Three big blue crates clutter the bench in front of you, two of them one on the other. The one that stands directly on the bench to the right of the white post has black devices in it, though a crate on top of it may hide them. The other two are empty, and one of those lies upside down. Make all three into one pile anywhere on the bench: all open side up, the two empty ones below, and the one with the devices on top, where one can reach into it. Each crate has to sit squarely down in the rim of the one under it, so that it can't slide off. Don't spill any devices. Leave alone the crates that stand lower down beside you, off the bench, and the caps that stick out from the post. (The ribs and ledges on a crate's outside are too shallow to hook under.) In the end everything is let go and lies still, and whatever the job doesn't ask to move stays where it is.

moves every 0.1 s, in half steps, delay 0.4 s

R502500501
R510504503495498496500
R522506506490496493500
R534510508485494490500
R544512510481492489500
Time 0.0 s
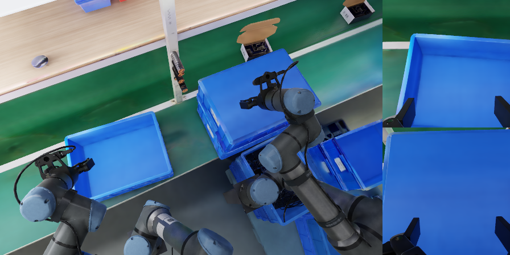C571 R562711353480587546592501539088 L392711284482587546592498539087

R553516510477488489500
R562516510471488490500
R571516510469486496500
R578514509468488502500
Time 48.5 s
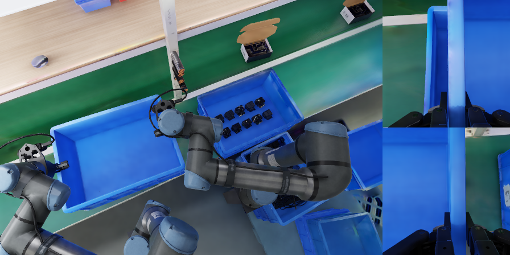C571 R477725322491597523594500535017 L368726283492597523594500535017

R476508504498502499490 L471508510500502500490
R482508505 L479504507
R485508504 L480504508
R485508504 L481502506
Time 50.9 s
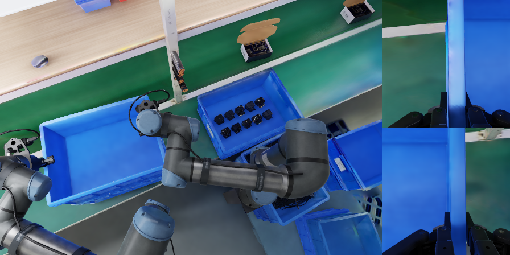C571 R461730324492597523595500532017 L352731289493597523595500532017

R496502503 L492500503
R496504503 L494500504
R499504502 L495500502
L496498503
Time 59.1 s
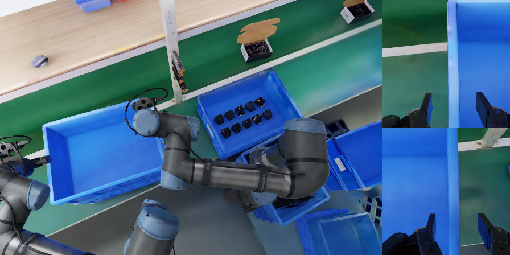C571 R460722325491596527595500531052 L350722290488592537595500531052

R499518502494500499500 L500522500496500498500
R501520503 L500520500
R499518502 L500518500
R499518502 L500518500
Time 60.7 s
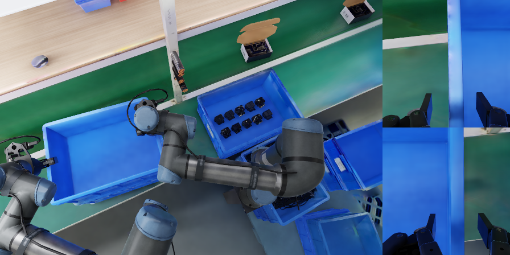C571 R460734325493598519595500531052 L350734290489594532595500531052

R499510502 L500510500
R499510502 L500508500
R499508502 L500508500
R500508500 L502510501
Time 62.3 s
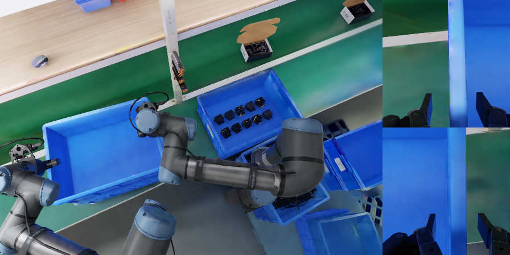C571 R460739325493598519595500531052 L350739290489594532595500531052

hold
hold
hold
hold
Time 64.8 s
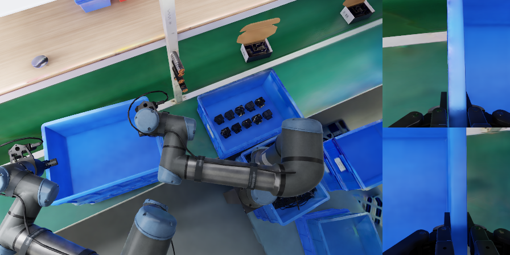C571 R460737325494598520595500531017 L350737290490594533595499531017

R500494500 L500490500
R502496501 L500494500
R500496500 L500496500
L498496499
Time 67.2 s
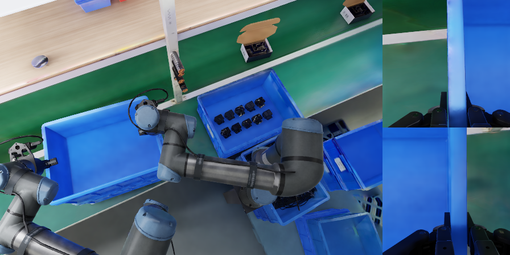C571 R460737325494598518595500532017 L350737290490595530595500532017

R502510501501500498490 L501510498
R503510499 L502508496
R503510499503500499490 L501506498502500501490
R502510496 L502506496
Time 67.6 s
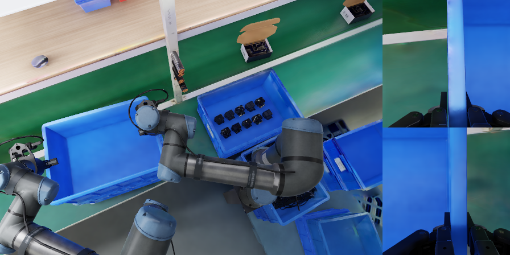C571 R460737325494598518595500532017 L350738290490595530595500532017

R501508498504500502490 L501506498
R501508498 L501508498
R503506499 L503508499503500499490
R503506499 L501508498
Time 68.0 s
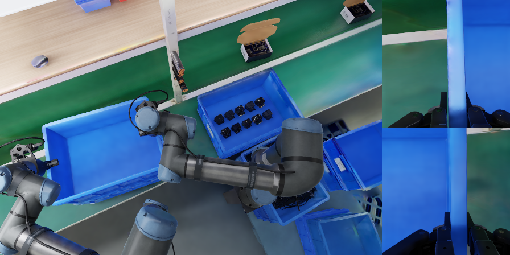C571 R460739325494598519595500532017 L350739289489594531595500532017

R503504499 L501506498
R501504498
R503504499
R502504501
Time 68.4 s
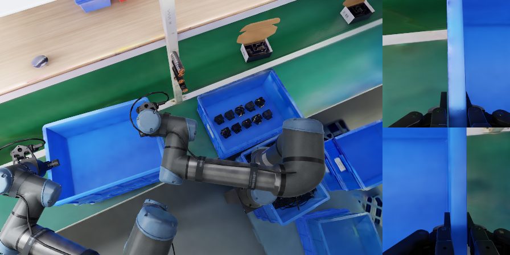C571 R460739325493598520595500532017 L351739289489594532595500532017

R502504501
R502504501
R502504501
R502504501
R503504499
R503504499
R503504499501502498535 L500500500500500500535
R503504499499502497535 L500500500500500500535
R503504499499500497535 L500500500500500500535
R499502497500500500526 L502500501500500500524
R500502500500500500514 L502500501500500500510
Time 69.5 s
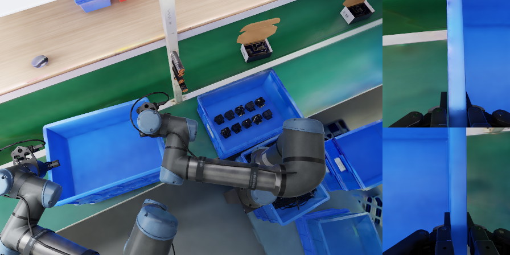C571 R460740325493598520595501532017 L351740289489594533595500532017

hold
hold
hold
hold
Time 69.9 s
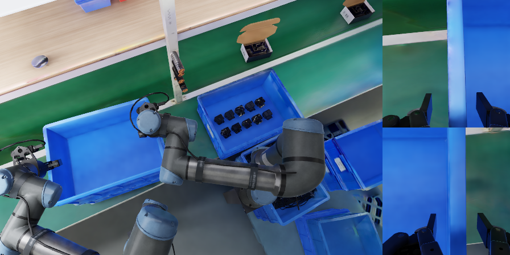C571 R460740325493598520595500532052 L351740289489594533595500532053

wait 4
R499458502510500503500 L500458500505500503500
R498416504522500506500 L500416500513500504500
R497382501529500510500 L497382501517500506500
R499382502528500511500 L497382501517500506500
R500424500516498508500 L499424502511500505500
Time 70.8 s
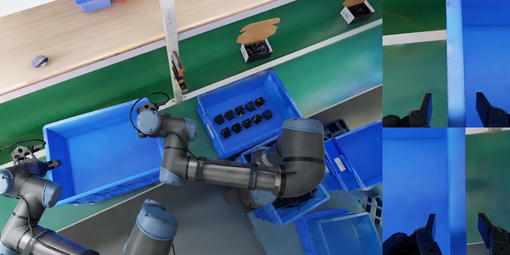C571 R460739325493598520595500532053 L351739289489594533595500532052

R500466500507498504500 L500468500
hold
hold
hold
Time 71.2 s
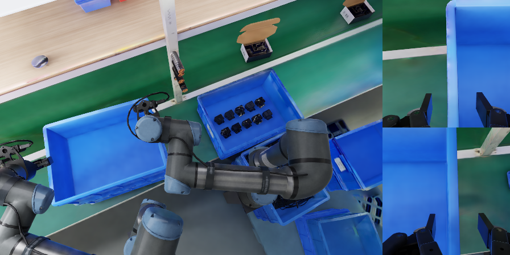C571 R460721326488593535595500531053 L351721289486590542595500532052

hold
R522502513
R580512546
R657528584
R712544599502498501500
R729556588
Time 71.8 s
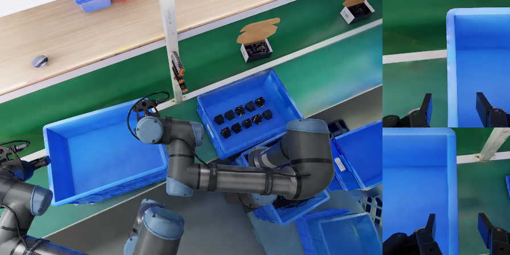C571 R460719326488592537595500532053 L351718289485589543595500532052

R704558562504496502500
R637542534
R563520513
R514506503
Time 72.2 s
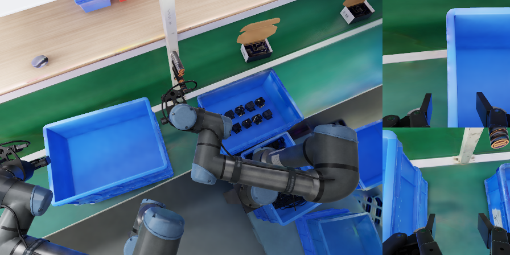C571 R489724340487592537595500533053 L351719289485589543595500532052

hold
hold
hold
R505504504
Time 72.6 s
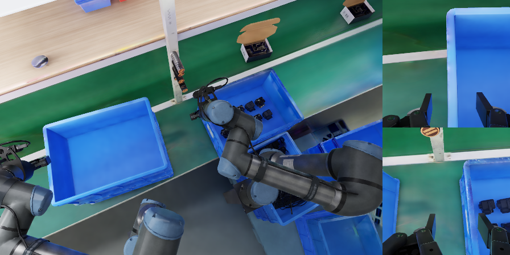C571 R511731346486591538594500534053 L351719289485589543595500532052

R513508515
R527514536497500496500
R541520553495500496500
R557526570494500495500
R573530583493500496500
R590536593490498497500
R609538600491498500500
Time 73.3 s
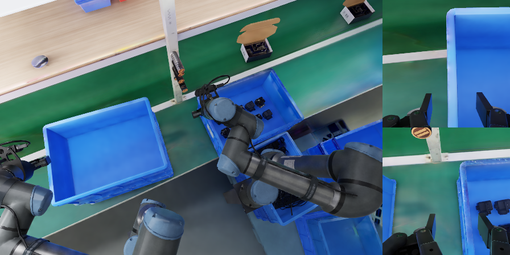C571 R515733350487592538594500534053 L351719289485589543595500532052

R627540605493498501500
R646542603496498503500
R662544597
R677542589500496504500
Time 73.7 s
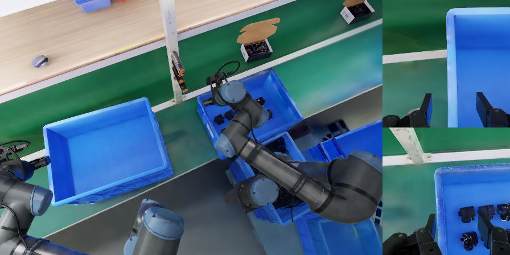C571 R529738365489594533594499535053 L351719289485589543595500532052

R688546576502496505500
R696542563505496504500
R696540545507498504500
R695538529510498503500
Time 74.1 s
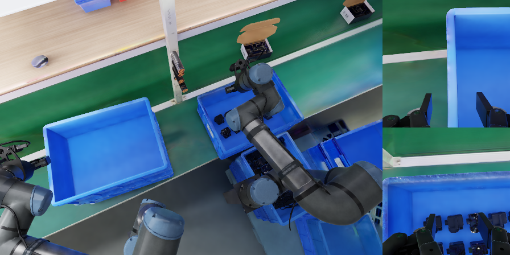C571 R556746384487594530593502536053 L351719289485589543595500532052

R685532517512498503500
R672530504511498501500
R649528495509500500500
R622520491509500500500
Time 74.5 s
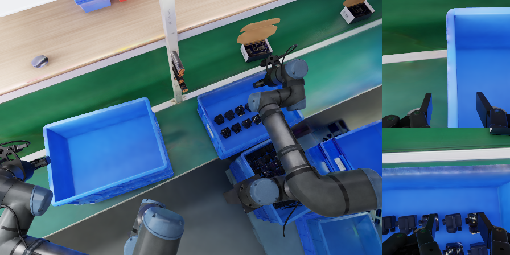C571 R592754394483593533592503538053 L351719289485589543595500532052

R590514489506500501500
R555508492
R524504496
R506502501
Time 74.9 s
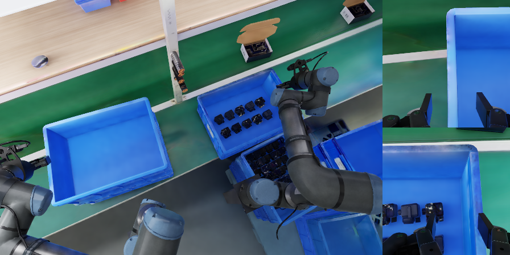C571 R622759395482590539592501539053 L351719289485589543595500532052

hold
hold
hold
L505500504
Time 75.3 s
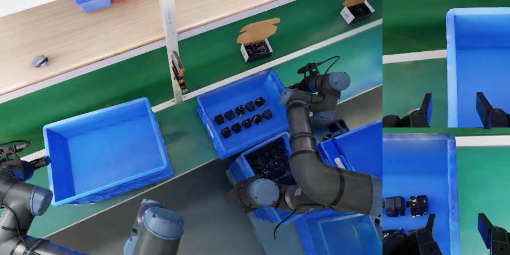C571 R632761394482589541592500539053 L351719289485589543595500532052

L519502520497500496500
L540504542
L563506562494500495500
L585506577493500496500
L606506588491500496500
L625504595492500498500
L643502595492498498500
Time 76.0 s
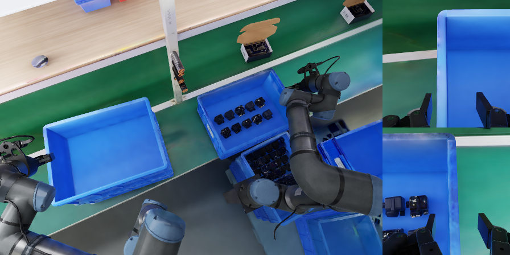C571 R632761394482589541592501539053 L355719294487590542595499532052

L661502594493498501500
L675500588495498502500
L686498580498498504500
L693494566500496504500
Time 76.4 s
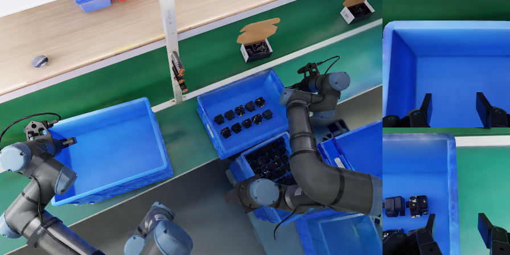C571 R632761394482589541592500539053 L376721310489592537595498532052

L695492553502496505500
L693490539505496504500
L686490524507496504500
L677488511510496503500
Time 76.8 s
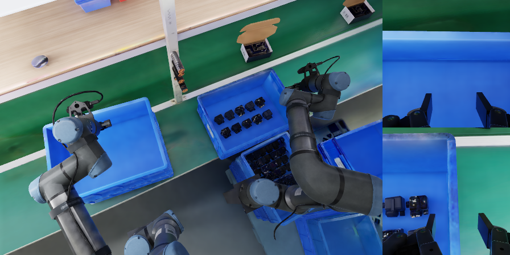C571 R632761394482589541592500539053 L408722326488593534594500533052

L662486501510498503500
L640486495510498503500
L614488491508498502500
L584490492509498500500
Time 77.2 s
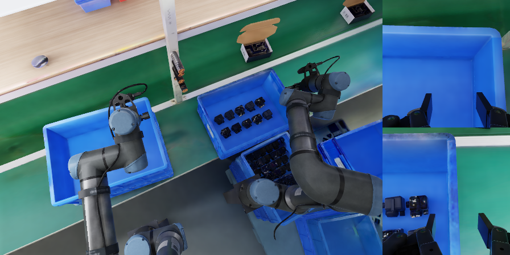C571 R632761394482589541592500539053 L443721332485592536593502536052

L552492494
L521496497
L505498498
hold
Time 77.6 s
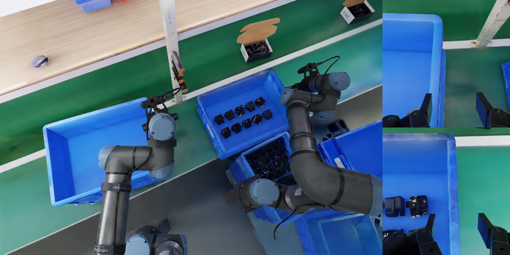C571 R632761394482589541592500539053 L468719331483590540593501537052

hold
hold
L519512516
L569552550
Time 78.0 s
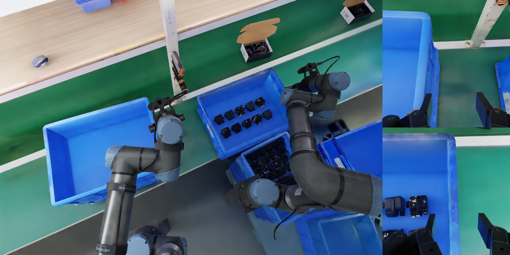C571 R632761394482589541592500539053 L473718331483589542593500537052

L643610586498498499500
L706662594
L737688576500496500500
L718680542
L654630518
L571560506
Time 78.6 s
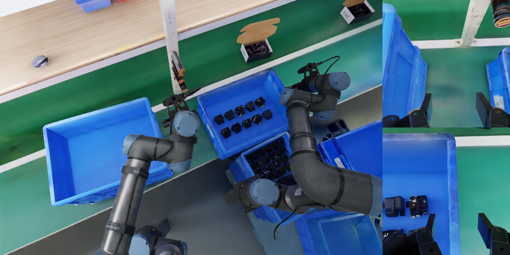C571 R632761394482589541592500539053 L489731341483589541593500538052

L519512503
hold
hold
hold
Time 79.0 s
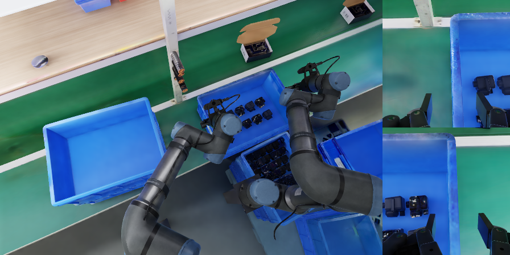C571 R632761394482589541592500539053 L524760348482589541592500539052

R501506498491500496500 L500506500496500498500
R502514496482500491500 L501512498493500496500
R500518496473500487500 L501520498487500494500
R500520496472500489500 L501520498487500496500
R499518497470500488500 L500520500487500496500
R500520496472500489500 L501520498487500496500
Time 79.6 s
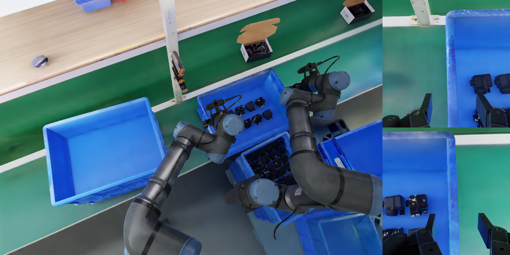C571 R632761393483591538592500539053 L525761348483590540592500539052

R499520497473498487500 L501522498487500494500
R500520496472498489500 L501522498487500494500
R499518497476500490500 L501520498489500495500
R499516497479500492500 L500518500490500497500
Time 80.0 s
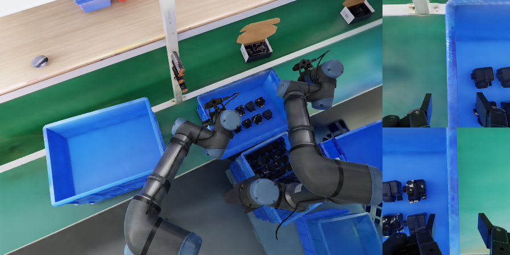C571 R632765393491597521592500539053 L525765348486593533592500539052

R499516497487500494500 L500516500495500497500
R498514499491500496500 L500516500
R498516499 L501516498
R498516499 L501518498
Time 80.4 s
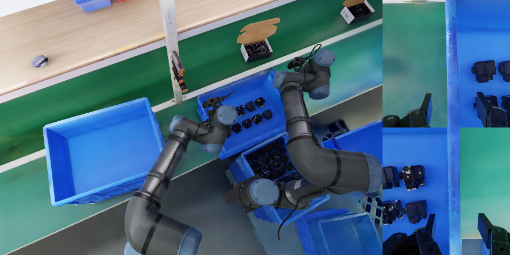C571 R633768392497600505592500539053 L526768348489596526592500539052

R500516500 L501520498
R498516499 L500520500
R498516499 L501518498
R498516499 L501518498
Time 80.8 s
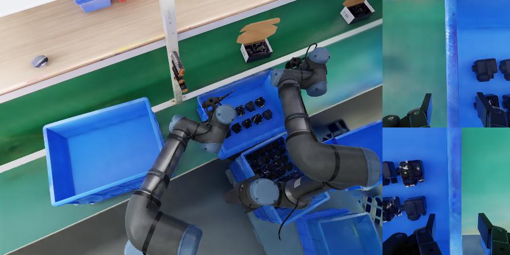C571 R633771392500600500592500539053 L526770348490596525592499539052

R498518499 L499518497
R498518499 L499520497
R498518499 L499520497
R498516499 L500520500
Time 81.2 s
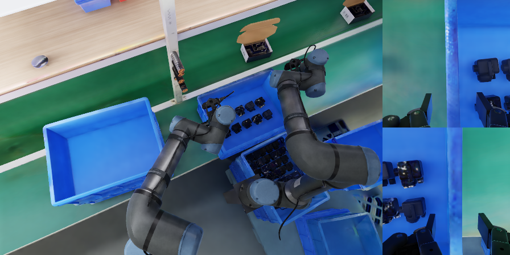C571 R633773392500600500592500539053 L526773348490596525592500539052

R498516499 L500518500
R498514499 L500516500
R498514499 L499516497
R498512499 L499514497
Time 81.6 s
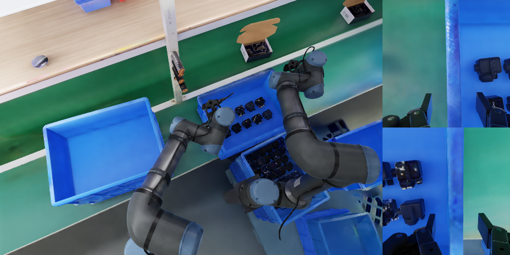C571 R633776392500600500592500539053 L526776348490596525592499539052

R498510499 L499514497
R498510499 L500512500
R499510497 L500512500
R499508497 L500510500
